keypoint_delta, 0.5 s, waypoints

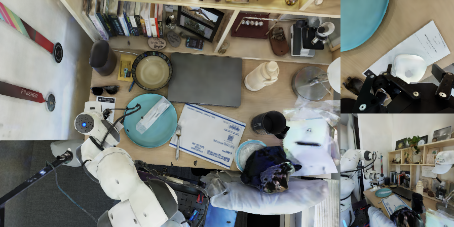R -338 1253 80, -9 99 8, -70 -1 -71, 88. Camera 1285, 0 100 9, 100 0 0

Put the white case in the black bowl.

R495516505495499503503501508
